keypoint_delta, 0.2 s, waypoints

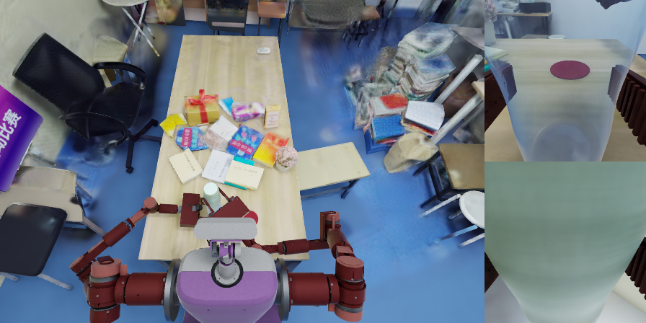R -114 1054 498, -64 -17 75, -76 0 -65, 72. L -122 1250 502, 99 17 2, 2 1 -100, 65. Camera 1334, 1 84 54, 100 -2 0

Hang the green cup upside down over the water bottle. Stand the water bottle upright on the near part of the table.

R500536500484501487516502516 L500499500500501519500502481
